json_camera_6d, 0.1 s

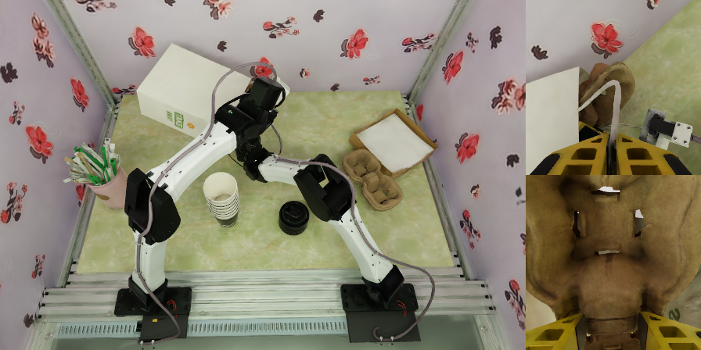R -93 -218 1031, -24 -86 45, -15 48 86, 34. L -13 -199 915, 4 -45 89, 74 61 27, 3. Camera 965, 0 -51 -86
{"right": {"position": [-0.093, -0.218, 1.031], "rotation": [0.960, -0.138, 0.242, -0.148, 0.485, 0.862], "gripper": 0.034}, "left": {"position": [-0.013, -0.199, 0.915], "rotation": [0.668, -0.652, -0.359, 0.743, 0.612, 0.271], "gripper": 0.003}}

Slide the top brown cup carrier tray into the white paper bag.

{"right": {"position": [-0.097, -0.218, 1.027], "rotation": [0.958, -0.156, 0.241, -0.140, 0.481, 0.866], "gripper": 0.033}, "left": {"position": [-0.012, -0.200, 0.913], "rotation": [0.668, -0.648, -0.368, 0.742, 0.617, 0.261], "gripper": 0.000}}
